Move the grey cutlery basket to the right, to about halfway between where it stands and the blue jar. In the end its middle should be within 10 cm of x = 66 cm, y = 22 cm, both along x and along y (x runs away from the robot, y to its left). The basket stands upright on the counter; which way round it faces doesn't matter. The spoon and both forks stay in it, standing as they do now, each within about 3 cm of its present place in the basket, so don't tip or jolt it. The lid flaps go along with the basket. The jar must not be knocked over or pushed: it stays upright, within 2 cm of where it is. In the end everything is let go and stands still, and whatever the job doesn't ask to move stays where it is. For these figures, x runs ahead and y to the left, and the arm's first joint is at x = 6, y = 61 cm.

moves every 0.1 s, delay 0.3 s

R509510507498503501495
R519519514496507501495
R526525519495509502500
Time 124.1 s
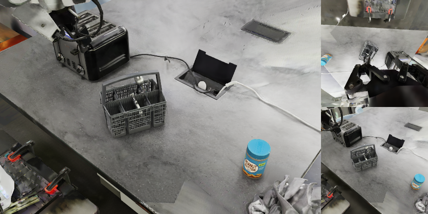C543 R434648469504596528422485561087e336601380

R531530523494511502493
R534531525493513502493
R536530525492514502494
R531522520493511501500
R533521520493512501492
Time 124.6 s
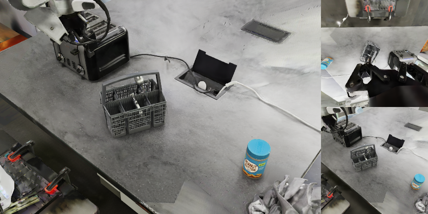C543 R441658475503597524429485568075e342597387

R535521520493513500492
R538523521492515501493
R533520518493512500500
R535522519492512501493
R537523520492512500493
